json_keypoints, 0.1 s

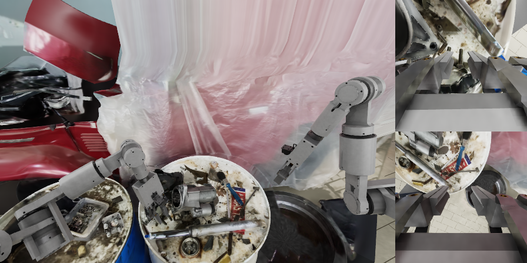R 558 -290 269, 15 16 -98, 71 -70 0, 41. L 533 160 45, -15 -23 -96, -81 59 -2, 27. Base. Camera 102 2 786, 82 1 -58, 1 -100 -1
{"right": {"points": [539.7, -308.4, 385.8, 535.8, -268.2, 268.7, 579.3, -311.2, 268.5]}, "left": {"points": [551.3, 187.4, 160.7, 514.6, 173.7, 44.9, 552.3, 146.2, 45.6]}, "base": [0.0, 0.0, 0.000]}

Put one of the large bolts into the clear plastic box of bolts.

{"right": {"points": [539.5, -308.3, 385.8, 535.9, -268.3, 268.7, 578.9, -310.8, 268.5]}, "left": {"points": [551.2, 187.0, 158.4, 514.6, 173.2, 42.6, 552.0, 146.0, 43.3]}}
